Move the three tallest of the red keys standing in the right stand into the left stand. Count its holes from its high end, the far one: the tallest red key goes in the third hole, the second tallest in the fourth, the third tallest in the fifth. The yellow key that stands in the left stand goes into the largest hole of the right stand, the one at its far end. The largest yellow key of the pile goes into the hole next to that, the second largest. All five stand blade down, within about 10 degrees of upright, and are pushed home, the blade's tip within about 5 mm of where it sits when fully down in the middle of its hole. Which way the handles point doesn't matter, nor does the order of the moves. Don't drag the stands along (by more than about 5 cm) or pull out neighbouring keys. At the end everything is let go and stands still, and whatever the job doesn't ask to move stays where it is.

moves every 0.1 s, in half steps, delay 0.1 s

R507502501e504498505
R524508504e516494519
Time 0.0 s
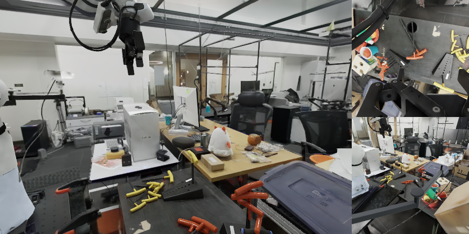C512 R469493399513597481447523582089e367425336

R552518506497502504500e537488540
R588532508497502504500e566482564
R624548509497504508500e599480585
R656566507497502512500e634482598
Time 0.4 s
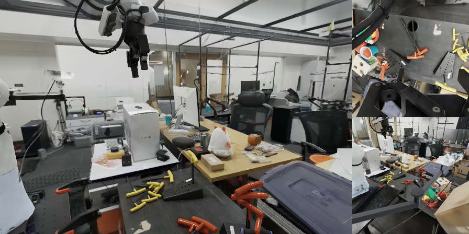C512 R474497399512597480448523583089e371424339

R682588499499502516500e670492598
R699610493505502520500e698508584
R710632479510504522500e721526562
R712650464517504521500e732548534
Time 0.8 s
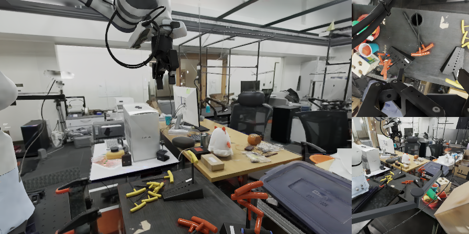C512 R498510397506598480450520584089e390423351

R710662447523506520500e732570506
R704670435531510518500e726588471
R653622453528508513500e670574462
R644622444532510511500e658586441
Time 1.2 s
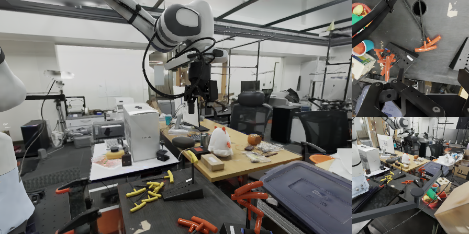C512 R524533387497599488453509588089e419429353

R631618441535510508500e639594429
R627618432538512506500e626602417
R620620422539516503500e613608408
R606608424537516502500e593604408
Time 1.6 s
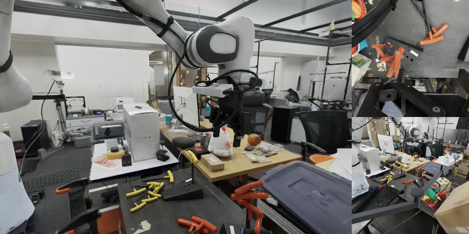C512 R541552375492600502459495591089e438441343

R585586441530514499500e571590421
R562552468523508498500e546566444
R540522492516504497500e525540470
R528500507510500497500
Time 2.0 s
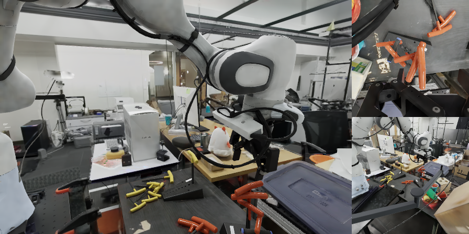C512 R552567364492598516467483593089e448453333

R517490512505498497500
R512488512505496497500
R508492507
R506494504
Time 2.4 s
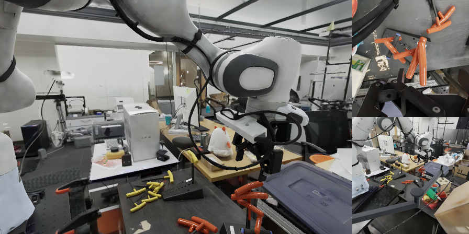C512 R554567365493598518467481592089e450455331

R505496502
R504498500
hold
hold
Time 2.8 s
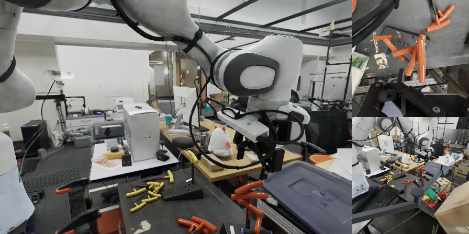C512 R555566365494598519466480592089e450455331

hold
hold
hold
hold
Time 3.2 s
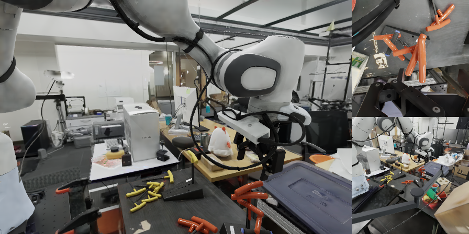C512 R555566365494598519466480592089e450455331

hold
hold
R497498499
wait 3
R498514501498498501460
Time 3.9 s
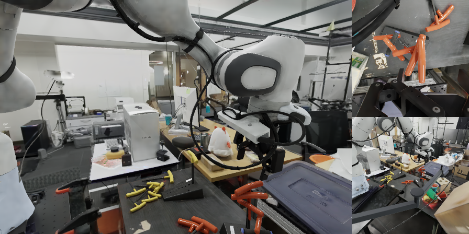C512 R555566365493598519465479592089e450455331

R499528503498496501460
R500546504498494501460
R503556505497492499460
R506554504497492499465
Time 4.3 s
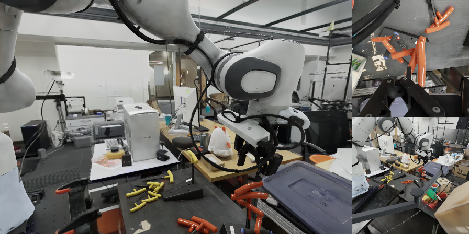C512 R553569366491598520465478591061e451456331

R512550503496494495475
R518542500495494494484
R520536499495496494494
R519528498495496494500
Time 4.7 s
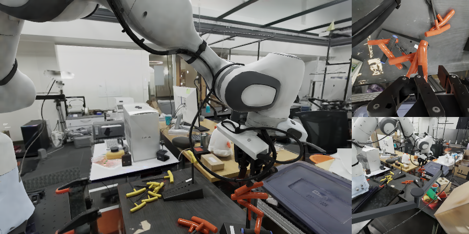C512 R552575366489597521463477590031e453460330

R519526498495498494500
R518526496494498492500
R518530496494498492500
R516530497494498492500
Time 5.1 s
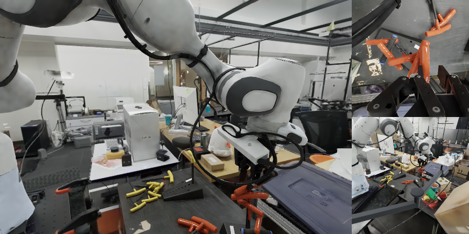C512 R553577367489597521462476590031e454461330

R516526497494498492500
R515520495492498493500
R513514496492498493500
R513512496493498495500
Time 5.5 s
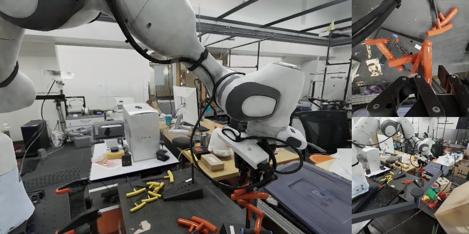C512 R553579367489597521462476590031e454462330

R515510495493498495500
R515510495493498495500
R513510496495500494500
R508508498
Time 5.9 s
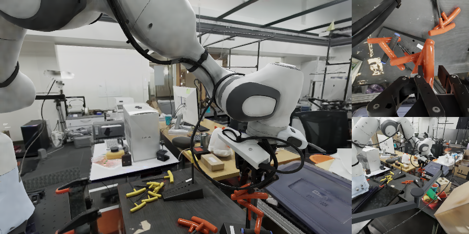C512 R554580366491598519461478590031e455463330

R502506499
R496504497
R495504498
R495504498
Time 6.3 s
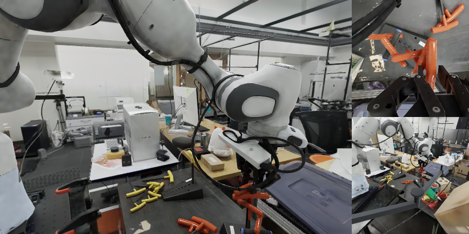C512 R555580366493598519460480590031e455463331

R495504498
R495504498
R493504499499500503470
R494504501499500503470
R494504501499502503473
R492504502499502503482
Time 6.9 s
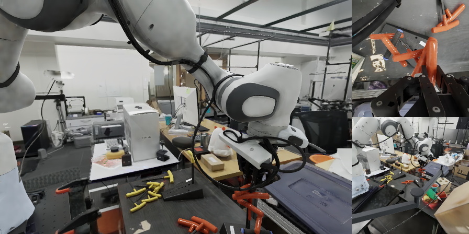C512 R556580366493598518460480590018e455463331

R492504502499502503484
R492504502499500503484
R492504502501500502484
R492504502
R492504502
R492504502
R492504502
R492488502
R489470501
R489448501
R487424502
R486402502
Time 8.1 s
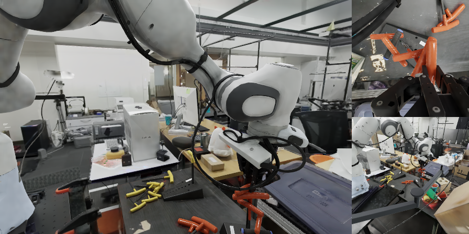C512 R556580366493598518461481590017e455462331

R482386504
R470398521502516504490
R458416538504530503490
R445444556504544503490
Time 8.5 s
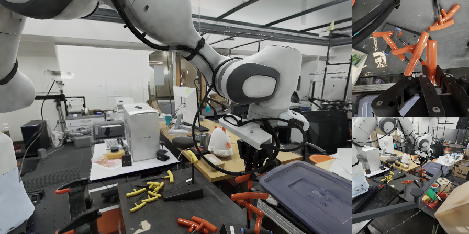C512 R556569367494598517463482591017e452457333

R437462568504550503490
R436472573503554501490
R436474575502556499490
R436472575502558499490
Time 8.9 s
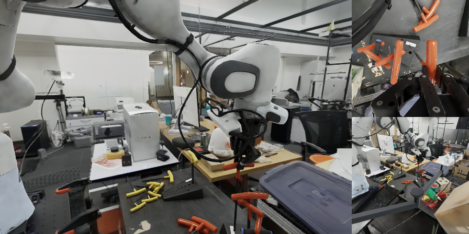C512 R549567377496598520486480597017e447451335

R436470571500558500490
R437470568500558500490
R440470564499560498490
R442470564499560498490
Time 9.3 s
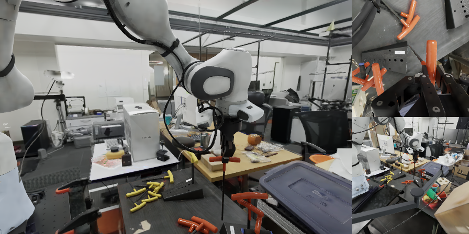C512 R542568389501598520514480597017e443446341

R441472562499560498490
R441472562499560498490
R444472563499558498490
R444472563499558498490
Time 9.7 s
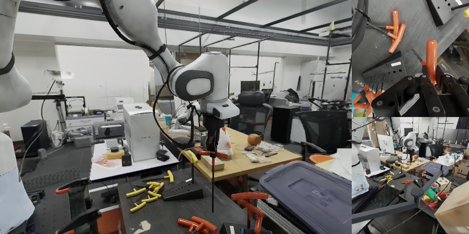C512 R535568400506598519541481589017e439441347

R444472563501558497490
R446474562501560497490
R446474559499558498490
R448474558499558498490
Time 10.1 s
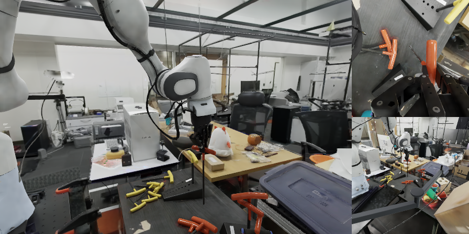C512 R528568411510598517565481573017e435439354

R449474560499558498490
R452476561499558498490
R450476562499558498490
R453476563498558496490
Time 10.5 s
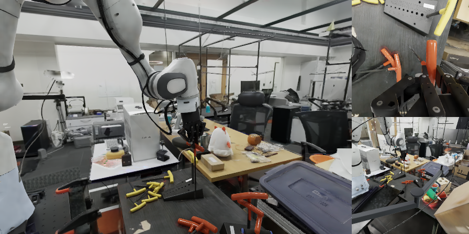C512 R520568422514598512584482552017e431437361

R453478563500558496490
R457480567501550497490
R463484571501542497490
R477488571501526497490
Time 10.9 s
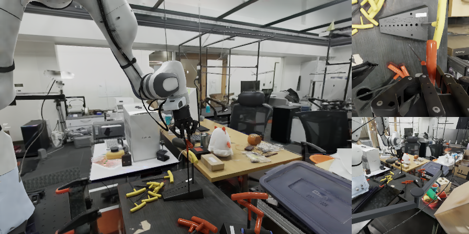C512 R513568433517598507594482528017e428437368

R490490567499516498490
R499494558500508500490
R507500548
R510502539
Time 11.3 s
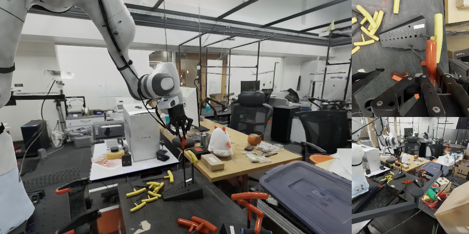C512 R509568443519598507596480520017e427438372

R511502532
R510500531
R509496522
R510498520
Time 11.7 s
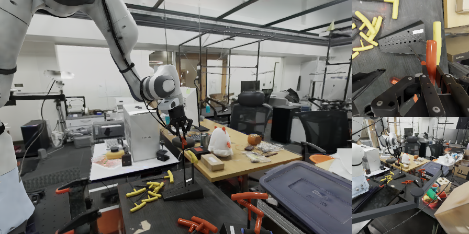C512 R510570447519598507596480520017e429440375

R511500517
R511502514
R511502514
R511498513
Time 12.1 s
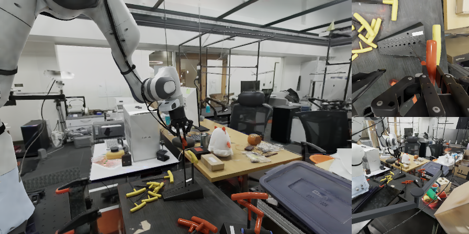C512 R510571449519598507596480520017e430441376

R509494509
R508496507
R508496507
R507496505
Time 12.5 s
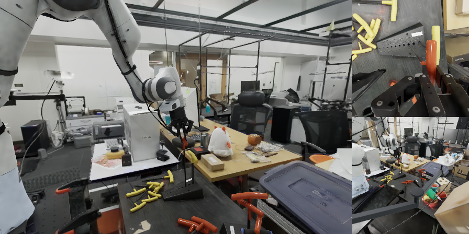C512 R511572449519598507596480520017e431442376

R507496505
R507496505
R504496505
R501496502
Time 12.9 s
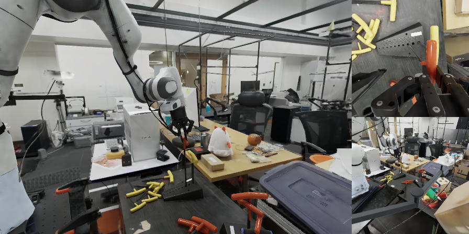C512 R512571450518598506596481519017e431442377

R498496501
R496496500
R496498500
R496498500
R496496500
R497496499
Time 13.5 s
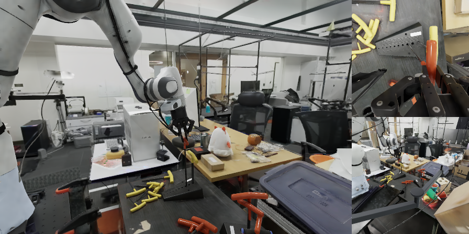C512 R512571450518598506596481519017e431443377

R497498499
R499498498
R499498498
R499498498
R499498498
R499498498
R499498498
R499498498
R499498498
R499498498
R494500501
R490502503
R490504503
R491506500
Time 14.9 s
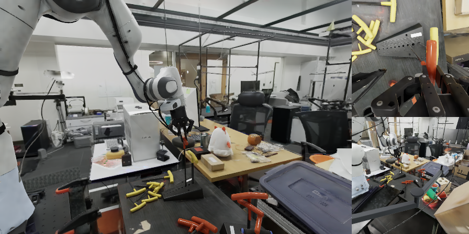C512 R511571451518598506596481519017e431443377

R493508499
R494510496
R495510498
R496508497
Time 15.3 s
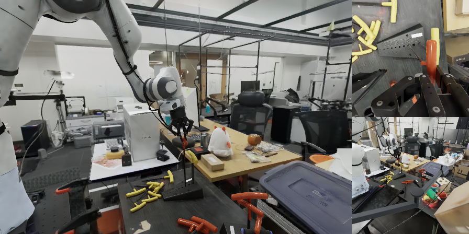C512 R511572451518598506596481519017e431443377

R497508499
R497506499
R497506499
R497506499
R498506501
R498506501
R498506501
R498506501
R498506501
R498506501
R500506500
R501506506497486499490
R503508512495474498490
R504508513495472498490
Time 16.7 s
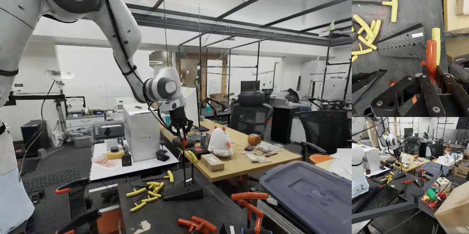C512 R510572451518598506596481521017e431443377

R502508514493464499490
R502508517493458499490
R501508520491452500490
R501510520491448500490
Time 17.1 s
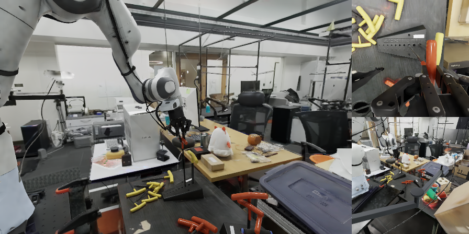C512 R509572453519598505591480536017e431443378

R504508513494460501490
R509508509495474503490
R512508506496486502490
R512508506497490504490
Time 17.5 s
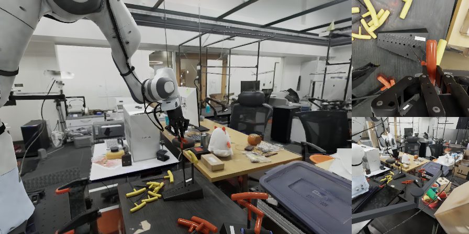C512 R508572454520598506584480551017e431443378

R512508506499492503490
R512508503499494503490
R511506504
R509500505
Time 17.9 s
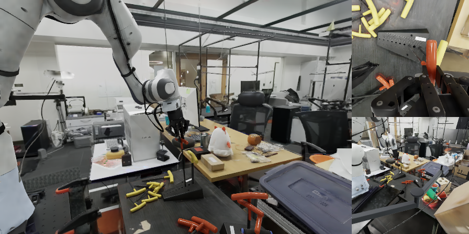C512 R508574454519598506582481554017e432444378

R507492505
R504488505
R504488503
R501492502
